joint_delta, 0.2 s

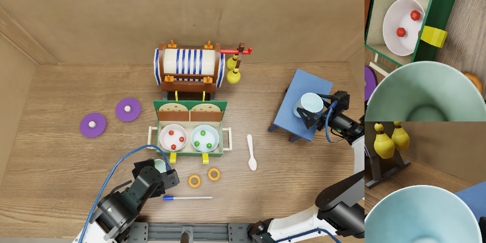R joints -42 118 90 -30 -67 -55, 448 -442 197, 77 55 -32, 57 -82 -3, 92. L joints -40 55 43 -44 -14 39, 218 112 163, 55 -16 -82, -82 -29 -49, 75. Camera 148 -5 869, 33 3 -94, 0 -100 -3

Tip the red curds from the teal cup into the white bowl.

R500500500500500500501 L555415427535670499489
